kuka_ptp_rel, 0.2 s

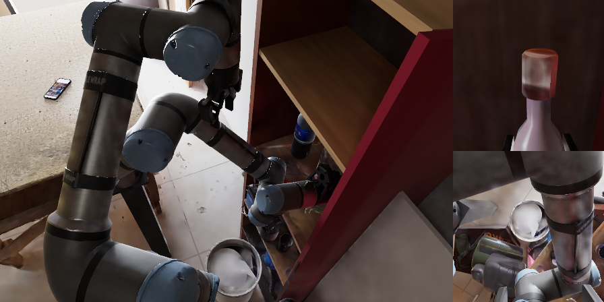R joints -40 -76 -67 -126 90 -75, 303 -91 647, 1 1 -100, 82 57 1, 64. L joints -128 -133 -86 20 122 -10, 665 -266 356, 96 -8 -27, -9 -100 0, 43. Camera 113 -574 1194, 23 56 -80, 92 -39 0

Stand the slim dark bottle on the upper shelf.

L: PTP_REL {A1 -0.14, A2 0.18, A3 -0.14, A4 0.04, A5 0.12, A6 -0.05}
L: GRIP(79.8)
